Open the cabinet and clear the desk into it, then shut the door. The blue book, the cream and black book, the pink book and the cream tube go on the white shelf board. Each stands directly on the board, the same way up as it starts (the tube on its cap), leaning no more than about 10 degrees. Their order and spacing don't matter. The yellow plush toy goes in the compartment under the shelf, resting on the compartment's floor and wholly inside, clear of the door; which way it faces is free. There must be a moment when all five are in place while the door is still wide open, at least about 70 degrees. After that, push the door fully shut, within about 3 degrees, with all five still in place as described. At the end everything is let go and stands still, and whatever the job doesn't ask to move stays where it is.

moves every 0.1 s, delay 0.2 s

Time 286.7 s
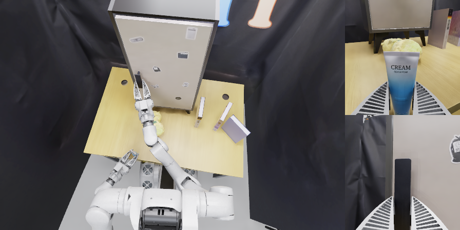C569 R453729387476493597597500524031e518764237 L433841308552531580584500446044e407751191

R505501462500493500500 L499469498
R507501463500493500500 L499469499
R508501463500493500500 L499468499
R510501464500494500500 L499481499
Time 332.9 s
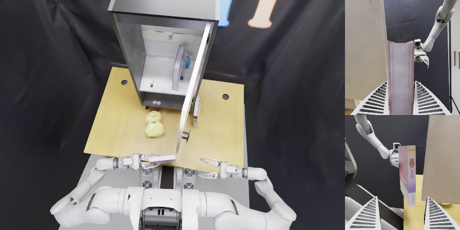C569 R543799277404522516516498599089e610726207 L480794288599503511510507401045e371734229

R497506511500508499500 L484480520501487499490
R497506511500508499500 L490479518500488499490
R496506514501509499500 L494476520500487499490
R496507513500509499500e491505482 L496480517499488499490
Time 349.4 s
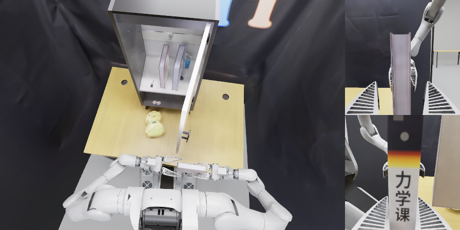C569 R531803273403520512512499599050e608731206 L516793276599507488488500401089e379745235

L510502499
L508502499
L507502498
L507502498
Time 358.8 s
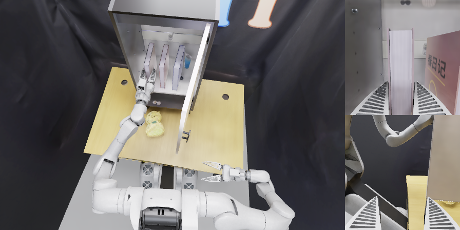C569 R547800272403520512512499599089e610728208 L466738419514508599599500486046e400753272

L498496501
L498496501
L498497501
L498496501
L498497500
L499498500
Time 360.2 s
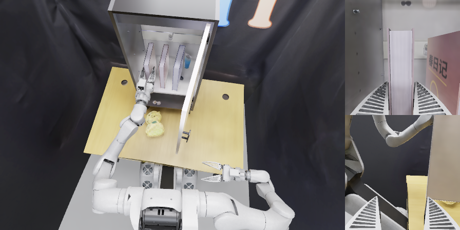C569 R547800272403520512512499599089e610728208 L465738419514507599599500486054e400753272

L500502500
L500502500
L500503500
L500502500
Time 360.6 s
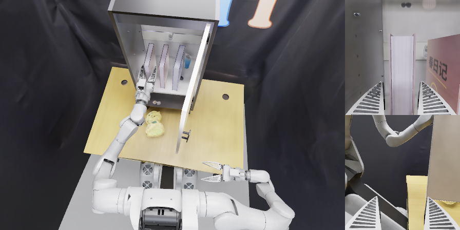C569 R547800272403520512512499599089e610728208 L465737419514507599599500486066e400753272

L501502500
L500500485
L498498470
L498500465
L498502464
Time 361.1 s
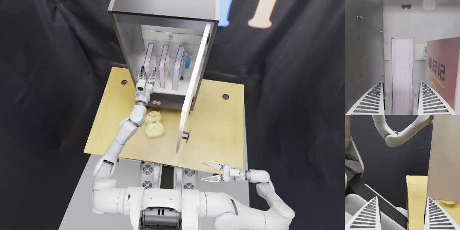C569 R547800272403520512512499599089e610728208 L465736415514507599599500486066e399754270

L497501463
L498502465
L499505464499501502500
L499508463499503504500e489500465
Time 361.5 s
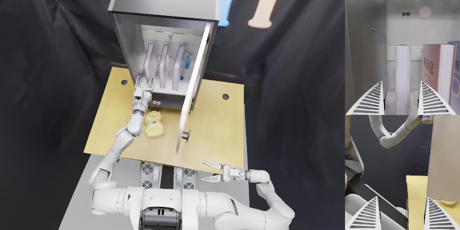C569 R547800272403520512512499599089e610728208 L463734401514507599599500486066e394755260

L500509467499503504500e489498467
L502519477499506509540
L504526486499510514540
L504528490500512516535
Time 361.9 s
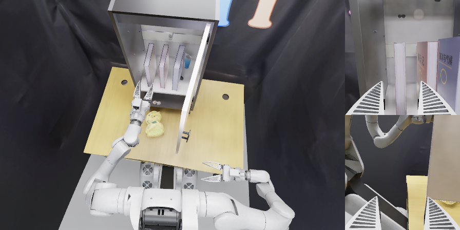C569 R547800272403520512512499599089e610728208 L462736388518508598598504482075e389754249

L503529492500512517518
L502530492499511517509
L502529493499511516500
L503528493499512516500
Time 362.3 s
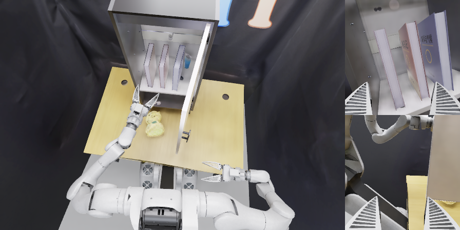C569 R547800272403520512512499599089e610728208 L465747384532513594591525466118e377743244

L502527493500512516500
L502526494500512516500e488475503
L503527494500512517500e490477506
L502526494500511516500
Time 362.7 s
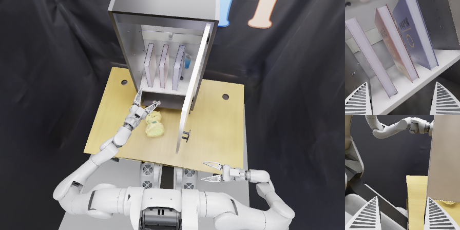C569 R547800272403520512512499599089e610728208 L467758381544522587576543451119e370731245

L502525493500512516500
L502523494500512516500
L502523494500512516500
L501522495501512516500
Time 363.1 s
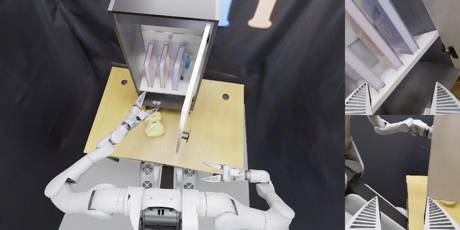C569 R547800272403520512512499599089e610728208 L468769378552533579555558440119e367722248

L500521495501512516500e500495507
L499519495501512516500e501500505
L501520494501512515500
L501521494501513515500
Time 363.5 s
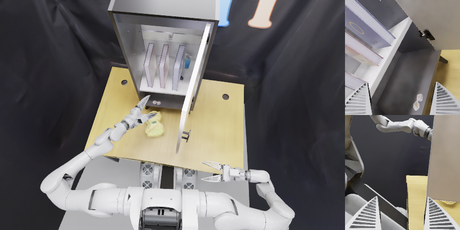C569 R547800272403520512512499599089e610728208 L469779374556545570529568433119e366716253

L498518496501513515500
L497516497501512515500e503505508
L498516497501512515500e504509508
L500518495501512514500
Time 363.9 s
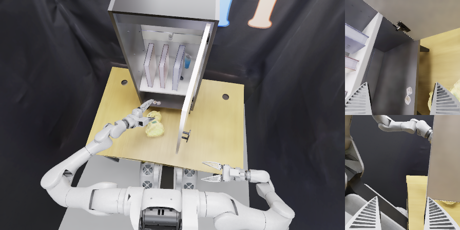C569 R547800272403520512512499599089e610728208 L469789371557557560501572430119e366715257

L499517496501513515500
L497515496501513515500
L497513498502513515500
L497514497501513515500e506509512
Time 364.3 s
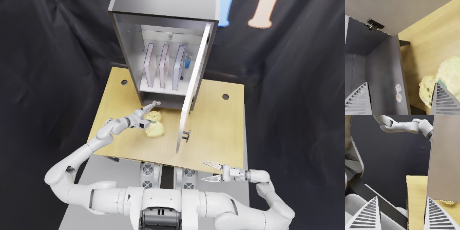C569 R547800272403520512512499599089e610728208 L468797367553569550474569433119e368717261

L497513497501513515500e507510512
L498515495501513514500
L498515495501513514500
L496514496501513515500
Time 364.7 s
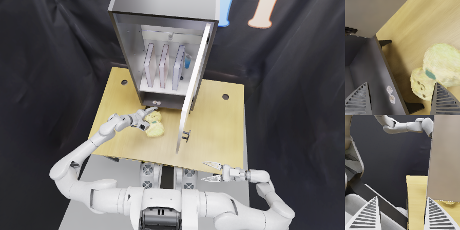C569 R547800272403520512512499599089e610728208 L466804365545579542448562441119e370720267

L496514496501513515500
L496514497501513515500
L496515497501513515500
L497513497501512514500
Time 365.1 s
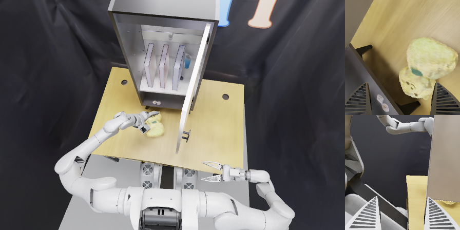C569 R547800272403520512512499599089e610728208 L465812361535587535426548453119e374722273

L498511497501510512500
L498509499501509509500
L498505500501505505500e502492510
L497505500501504505500e501491509
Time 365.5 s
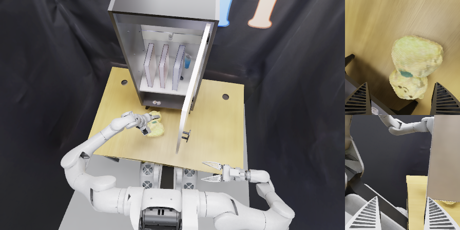C569 R547800272403520512512499599089e610728208 L464817359524592532413534466119e378723279

L494502504502503505500
L496503502501504505500
L497506498500504505500
L497506499500504505500
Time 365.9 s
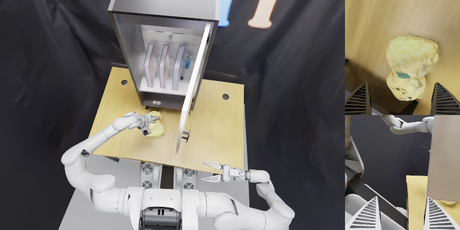C569 R547800272403520512512499599089e610728208 L463819359520593531409529471119e379722282

L497507499500504505500e503493510
L497505500501504505500e502490510
L495497507502501503500
L497497506
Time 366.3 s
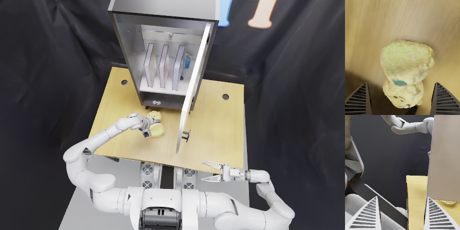C569 R547800272403520512512499599089e610728208 L463823356516594529406523476119e381721285

L498500502
L497501500
L498502500
L498501500
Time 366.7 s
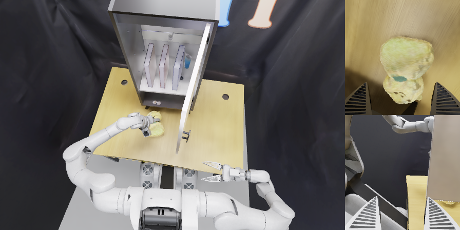C569 R547800272403520512512499599089e610728208 L462822358515594530405522477119e381720286

L498501501
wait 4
L501515502499500502500
L502530504499501505500
L505522503499501504500
L506521505499501502500
L504529509499501502500e517506514
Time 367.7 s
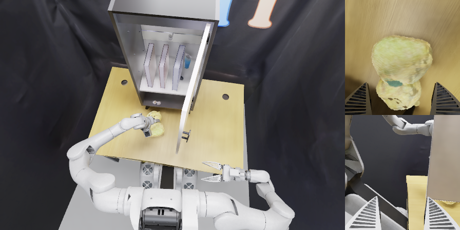C569 R547800272403520512512499599089e610728208 L462829359510595530404518477119e385723289

L504523505e513502513
L503518511500500502500
L503526514
L505521508500500501500
